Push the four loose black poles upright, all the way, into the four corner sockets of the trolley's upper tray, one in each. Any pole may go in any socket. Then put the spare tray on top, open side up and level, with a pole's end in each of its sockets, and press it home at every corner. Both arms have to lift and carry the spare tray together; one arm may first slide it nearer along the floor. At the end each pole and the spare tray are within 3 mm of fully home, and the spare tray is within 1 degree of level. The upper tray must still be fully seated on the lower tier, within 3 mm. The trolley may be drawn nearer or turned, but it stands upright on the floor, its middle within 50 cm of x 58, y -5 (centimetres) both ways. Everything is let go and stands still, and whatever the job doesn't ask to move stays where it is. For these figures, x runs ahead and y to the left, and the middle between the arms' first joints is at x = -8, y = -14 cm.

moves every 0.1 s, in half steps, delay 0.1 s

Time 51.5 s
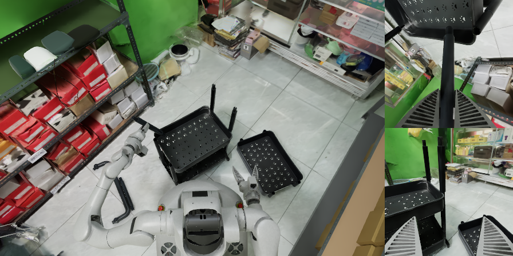C559 R567816373501538592600499499119e552764210 L422792431516546587413549490025e377752278

L519464500502526559490
L516476498499522551490
L516482498499520545490e500464530
L508488499500514534490e502488523
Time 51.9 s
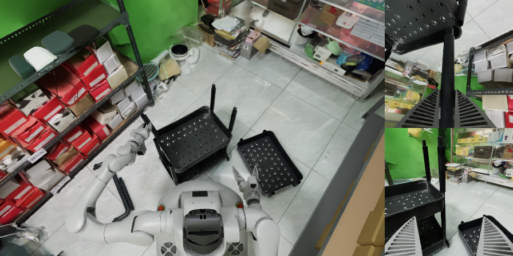C559 R567816373501538592600499499119e552764210 L427788430513552585401515506025e376739284

L504476505502510525490
L498490505503504514490
L495510504502502506490
L496516501e499546503
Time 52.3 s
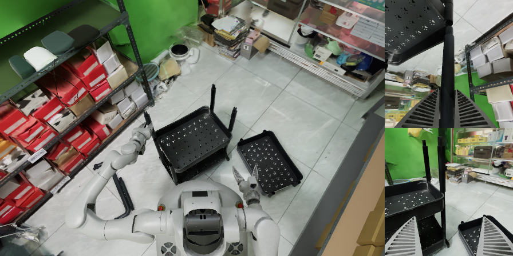C559 R567816373501538592600499499119e552764210 L428787430510553584401500512025e376738287

L498514501e499556504
L499492504
L496488506
L495494504
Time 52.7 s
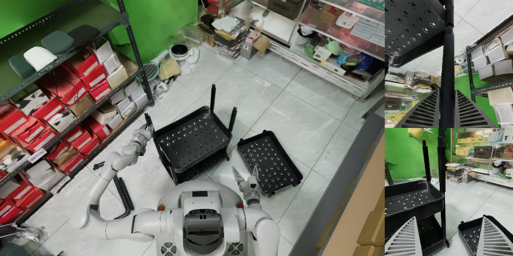C559 R567816373501538592600499499119e552764210 L428790430511553584401501513025e376744288

L495494504
L494494502
L492494503
L494498502
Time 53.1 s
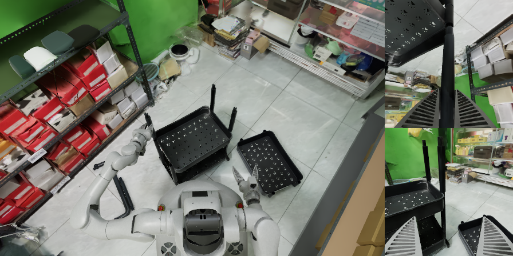C559 R567816373501538592600499499119e552764210 L428790430511553584401501512025e376744288

L496500501
hold
hold
L502504499
L504508499
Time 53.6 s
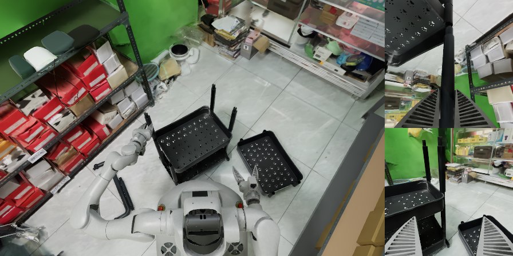C559 R567816373501538592600499499119e552764210 L428789430510553584401500512025e376745288

L506508500e503540503
L506506500e505548502
L507500502
L503504501
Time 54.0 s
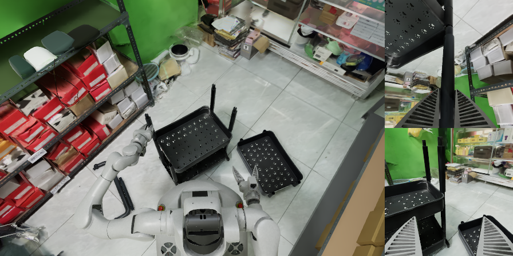C559 R567816373501538592600499499119e552764210 L428791430510553584401500512025e376750288

L504510499
L508510497e504526499
L508510497e506528498
L504506501
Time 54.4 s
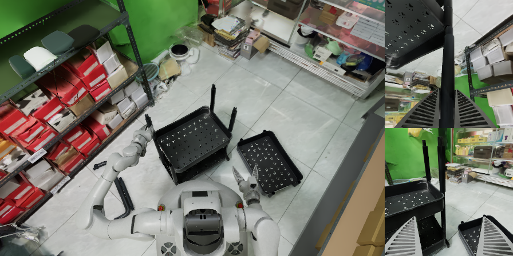C559 R567816373501538592600499499119e552764210 L428793430510553584401500512025e377753288

L504508501
L506510500
L506510500
L506508500
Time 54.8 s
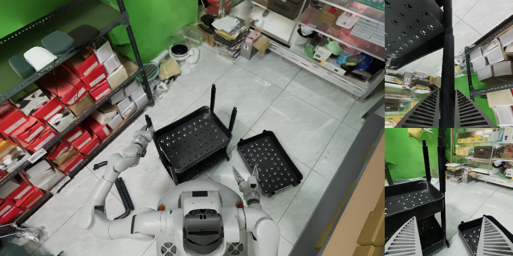C559 R567816373501538592600499499119e552764210 L428794430510553584401500512025e377755288

L506512498
L505516496
L507520495
L500500500500500500490
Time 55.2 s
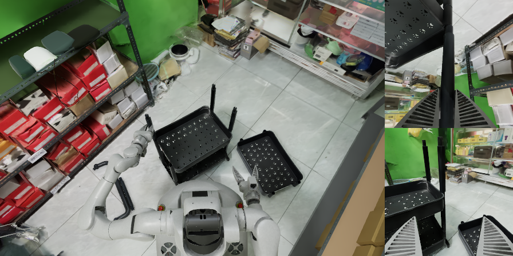C559 R567816373501538592600499499119e552764210 L427795431510552585401500511025e377756288

L500500500
hold
hold
hold
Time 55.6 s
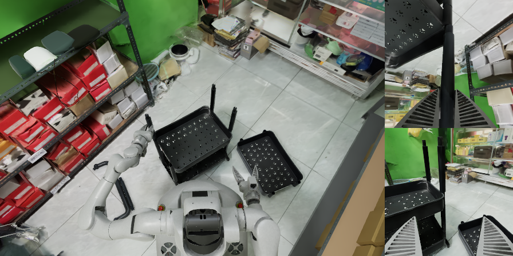C559 R567816373501538592600499499119e552764210 L427794431510552585401500511025e377756288

L498502494501500497490
L497502491505500496490
L500506487505500496490
L505508490
L507504495
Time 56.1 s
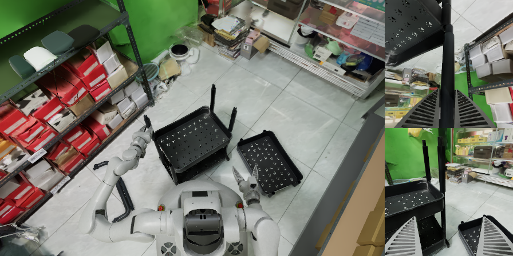C559 R567816373501538592600499499119e552764210 L426794430509549586401501511025e378759284

L508506497
L508508497
L508510497
L508514497
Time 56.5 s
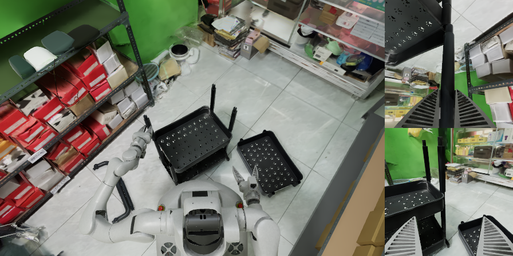C559 R567816373501538592600499499119e552764210 L426794430509549587401501510025e378759284

L508518497
L507522495
L500500500500500500490
L500500500
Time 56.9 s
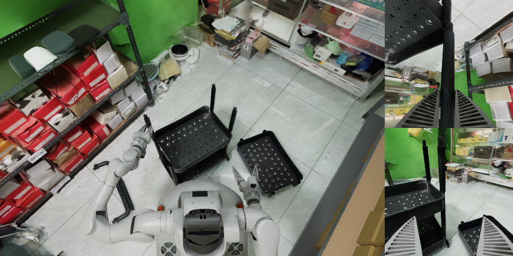C559 R567816373501538592600499499119e552764210 L426794430509548587401501510025e378760284

hold
hold
hold
L500498500
L500494500
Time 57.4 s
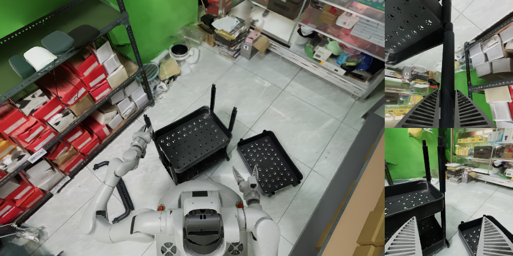C559 R567816373501538592600499499119e552764210 L426794430509548587401501510025e378760284

L501494502
L503492501502500499490
L506490500504500499490
L511488500506500500490
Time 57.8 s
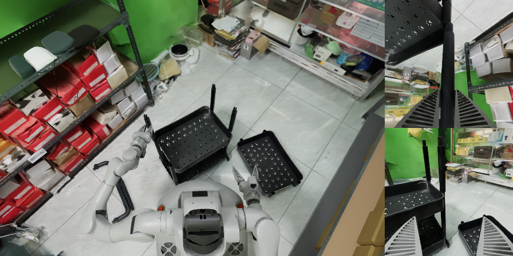C559 R567816373501538592600499499119e552764210 L426794430510548587401501510025e378759284

L507490502
L507496502
L508498504
L506498504
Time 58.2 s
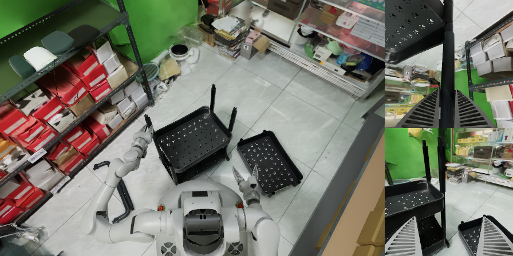C559 R567816373501538592600499499119e552764210 L427794430510547588401501511025e378760284

L501496504
L501500502
L504504501
L504506501
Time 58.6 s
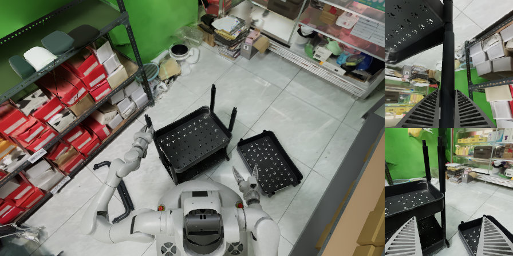C559 R567816373501538592600499499119e552764210 L427795431509546588401500510025e378761284

L506510500
L506514498
L505518496
L500500500500500500490
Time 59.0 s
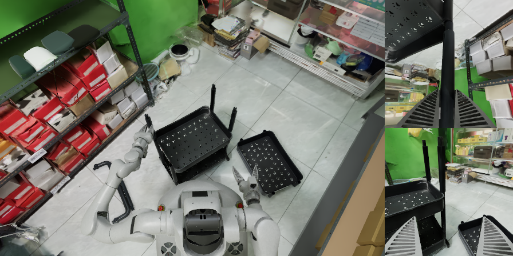C559 R567816373501538592600499499119e552764210 L427795431509545589400500510025e379761284

hold
hold
hold
hold
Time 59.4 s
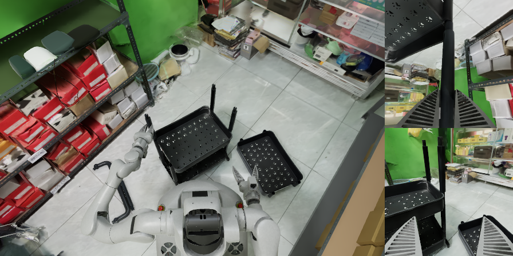C559 R567816373501538592600499499119e552764210 L427795431509545589400500510025e379762284

L500498500
L499494503
L499492503
L500490500504500499490
L503488497
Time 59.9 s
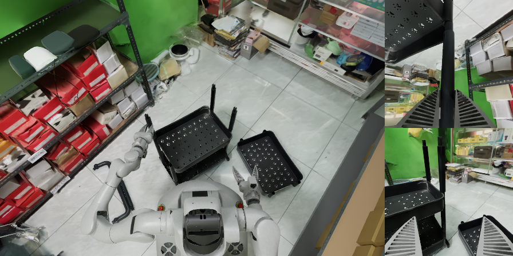C559 R567816373501538592600499499119e552764210 L427794431509546589400500510025e379761284

L507488495
L506490500
L507496502
L505500502
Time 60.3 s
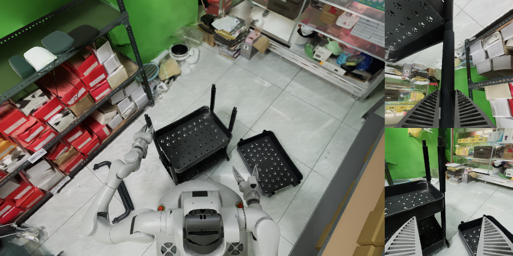C559 R567816373501538592600499499119e552764210 L428794430509545589400501510025e379762283

L503498503
L501500502
L503502501
L503500503
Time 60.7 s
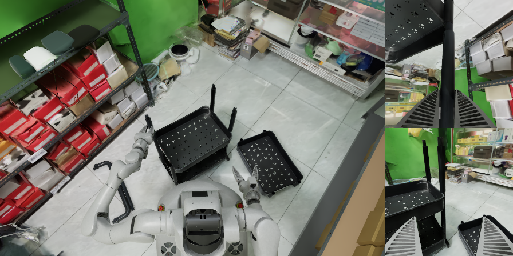C559 R567816373501538592600499499119e552764210 L428795430509545589400501510025e379762283

L503502503
L501502504
L501504502
L501506502
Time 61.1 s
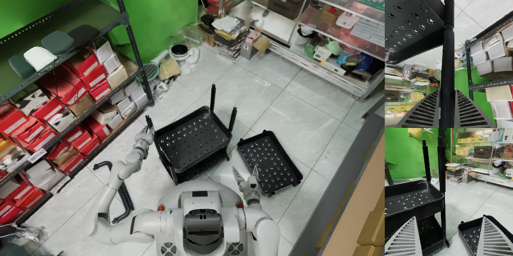C559 R567816373501538592600499499119e552764210 L428797430509545589401500510025e379763282

L501508502
L499502503
L499502503
L501504504
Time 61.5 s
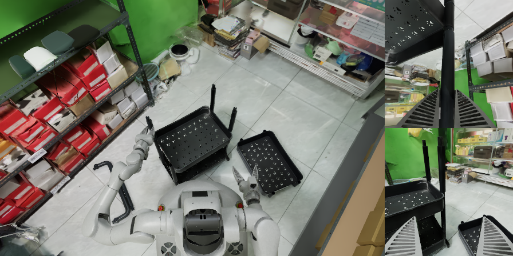C559 R567816373501538592600499499119e552764210 L428799430509545589401500510025e379764282

L501506504
L501508502
L503508501
L503506501
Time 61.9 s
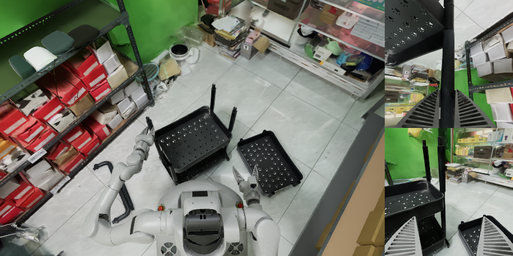C559 R567816373501538592600499499119e552764210 L428801431509545589400500510025e380764282

L501506502
L501504502
L503504501
L503504501
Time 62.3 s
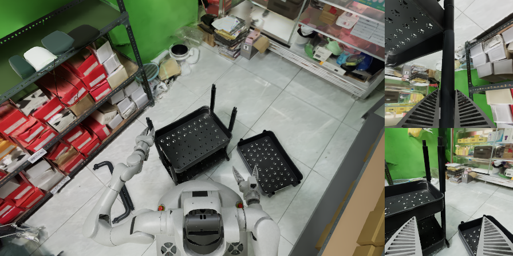C559 R567816373501538592600499499119e552764210 L428802430509545589400500510025e380765281

L501502502
L501504504
L503506501
L503508501
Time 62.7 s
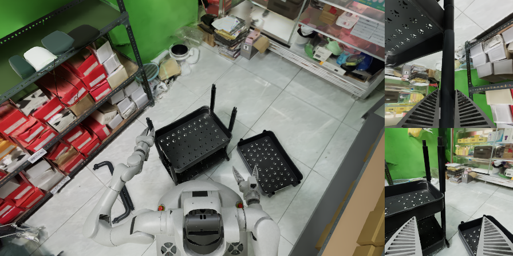C559 R567816373501538592600499499119e552764210 L428803431509544589400500510025e380765281

L502510499
L500500500
hold
hold
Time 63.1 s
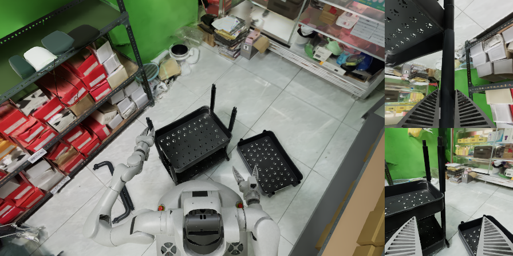C559 R567816373501538592600499499119e552764210 L428803431509544590400501510025e380765281

hold
hold
L500502500500500500523
L500502500500500500523
L500502500500500500522
